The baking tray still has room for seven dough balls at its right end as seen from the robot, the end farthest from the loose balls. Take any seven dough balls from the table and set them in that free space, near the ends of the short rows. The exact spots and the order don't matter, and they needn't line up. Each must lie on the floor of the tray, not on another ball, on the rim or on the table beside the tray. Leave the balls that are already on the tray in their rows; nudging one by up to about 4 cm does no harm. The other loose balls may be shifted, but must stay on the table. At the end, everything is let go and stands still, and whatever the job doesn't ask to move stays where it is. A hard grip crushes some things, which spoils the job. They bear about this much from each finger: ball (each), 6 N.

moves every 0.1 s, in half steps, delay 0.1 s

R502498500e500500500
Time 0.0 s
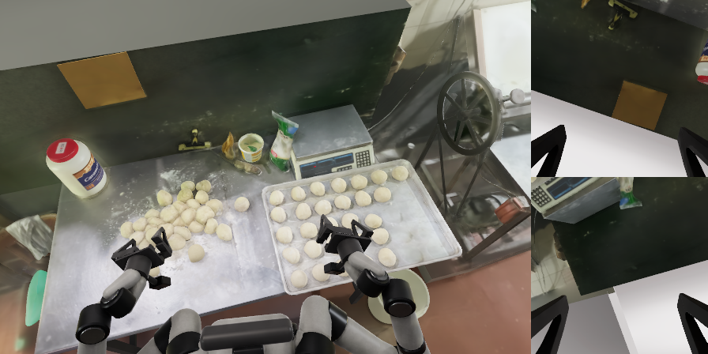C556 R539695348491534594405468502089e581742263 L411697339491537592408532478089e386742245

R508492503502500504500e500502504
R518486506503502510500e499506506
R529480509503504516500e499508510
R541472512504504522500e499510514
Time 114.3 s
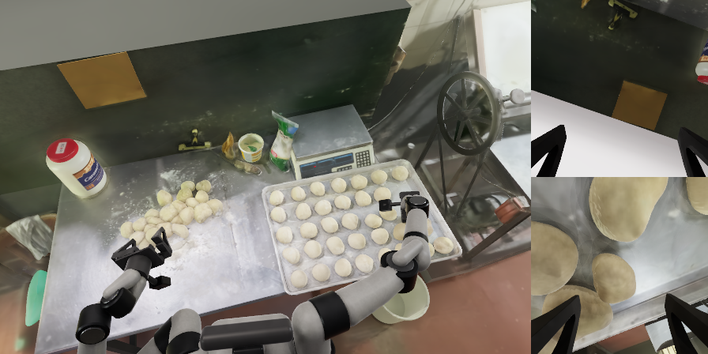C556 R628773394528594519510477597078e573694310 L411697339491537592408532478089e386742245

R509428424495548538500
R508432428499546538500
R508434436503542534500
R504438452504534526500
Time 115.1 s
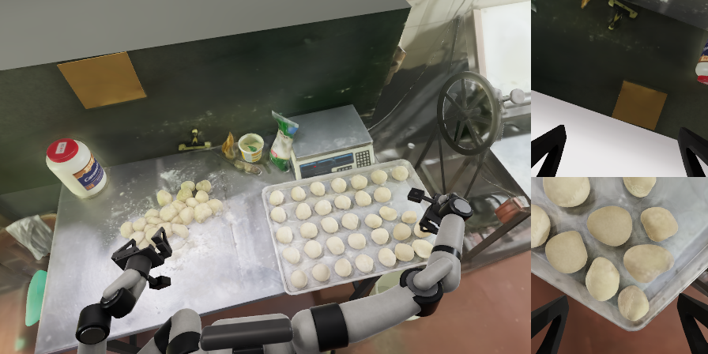C556 R631751374498599512559491580089e577682295 L411697339491537592408532478089e386742245

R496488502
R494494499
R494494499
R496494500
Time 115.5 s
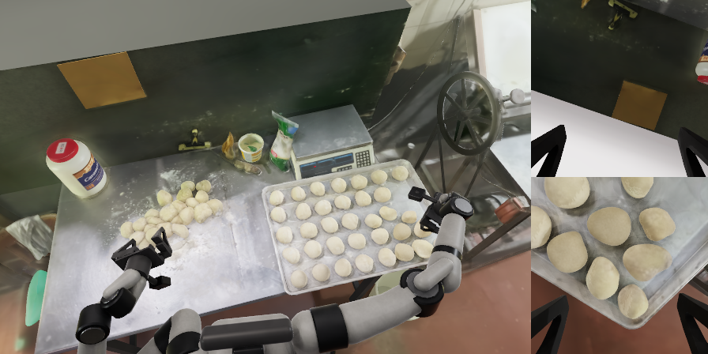C556 R631749374498599513560491580089e577682295 L411697339491537592408532478089e386742245

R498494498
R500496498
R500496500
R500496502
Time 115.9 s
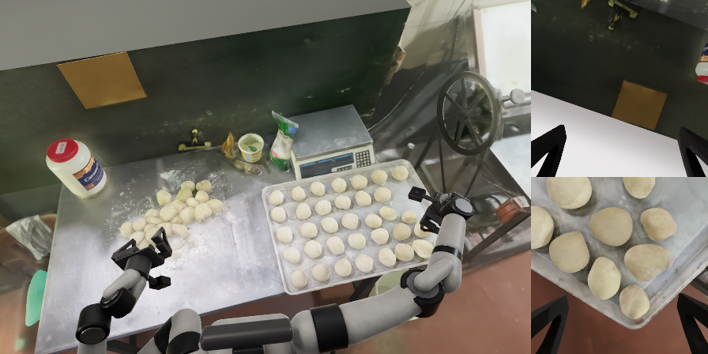C556 R631749374497599512560492580089e577682295 L411697339491537592408532478089e386742245

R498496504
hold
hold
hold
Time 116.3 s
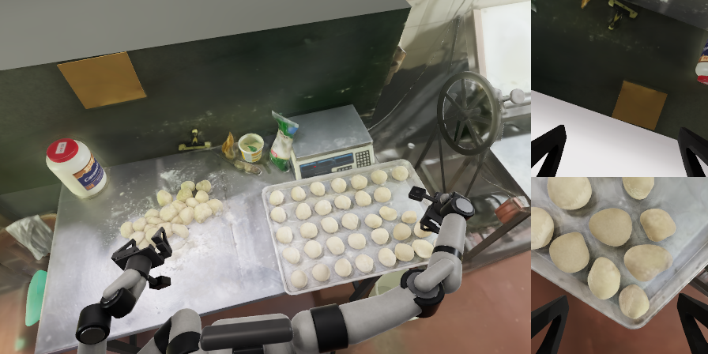C556 R630749374497599513560492580089e577682295 L411697339491537592408532478089e386742245

hold
hold
hold
hold
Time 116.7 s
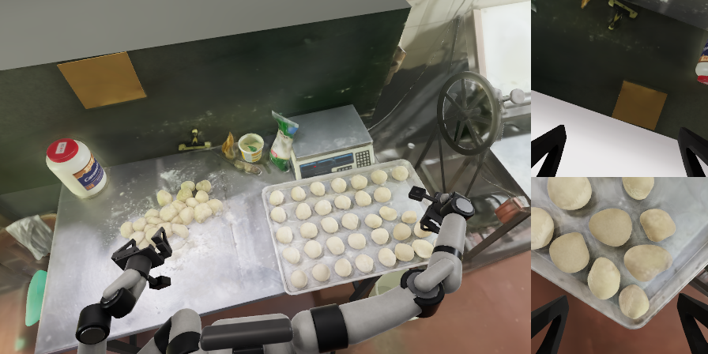C556 R630749374497599513560492580089e577682295 L411697339491537592408532478089e386742245

hold
hold
hold
hold
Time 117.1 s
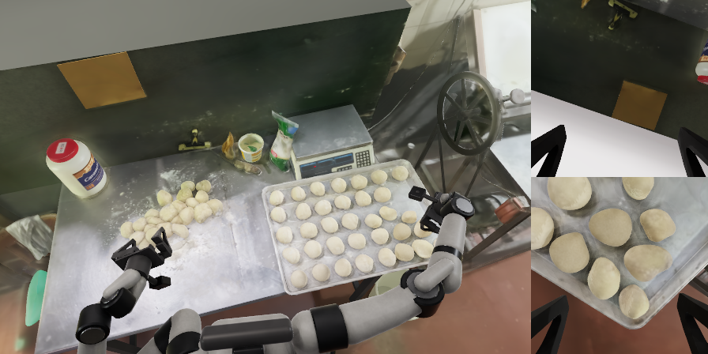C556 R630749374497599513560492580089e577682295 L411697339491537592408532478089e386742245

hold
hold
